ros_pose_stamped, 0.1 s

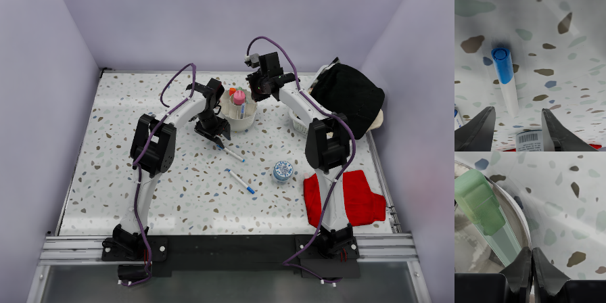R 549 -92 95, 60 31 -74, 46 -89 0, 3. L 375 24 44, -7 -24 -97, 80 -59 9, 33. Camera -149 42 945, 47 -3 -88, -1 -100 3
right_pose: {position: {x: 0.5491, y: -0.0916, z: 0.0953}, orientation: {x: -0.905, y: -0.222, z: -0.352, w: 0.085}}
right_gripper: {position: 0.0032}
left_pose: {position: {x: 0.3747, y: 0.0241, z: 0.0443}, orientation: {x: 0.889, y: 0.441, z: -0.086, w: 0.094}}
left_gripper: {position: 0.0334}

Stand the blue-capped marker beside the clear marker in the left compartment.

right_pose: {position: {x: 0.5494, y: -0.0916, z: 0.0953}, orientation: {x: -0.905, y: -0.221, z: -0.352, w: 0.085}}
right_gripper: {position: 0.0000}
left_pose: {position: {x: 0.3676, y: 0.0261, z: 0.0469}, orientation: {x: 0.886, y: 0.446, z: -0.093, w: 0.081}}
left_gripper: {position: 0.0347}
